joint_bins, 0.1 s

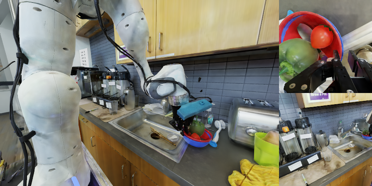R joints -1 9 -25 -148 11 171 -94, 448 -241 69, 22 -14 -97, -81 53 -26, 22. Camera -32 -372 367, 73 66 -19, 66 -75 -2

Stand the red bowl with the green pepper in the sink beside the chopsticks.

127 128 129 128 128 128 128 64
